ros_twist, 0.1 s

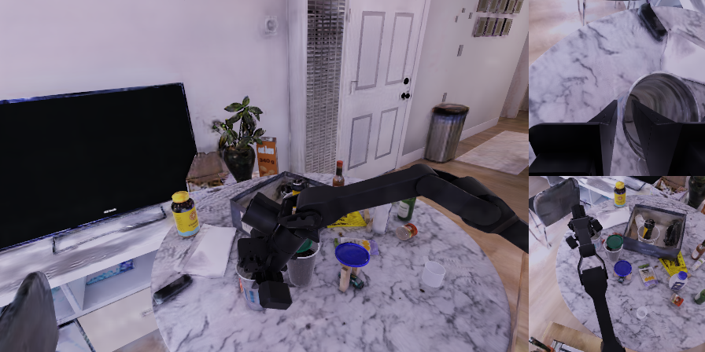R 505 345 115, 43 27 -86, 79 -58 20, 17. Camera 171 609 582, 66 -62 -43, -70 -71 -5

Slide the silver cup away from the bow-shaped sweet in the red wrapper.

twist: {linear: {x: 0.000, y: -0.002, z: -0.007}, angular: {x: 0.00, y: 0.00, z: 0.00}}
gripper: {position: 0.011}
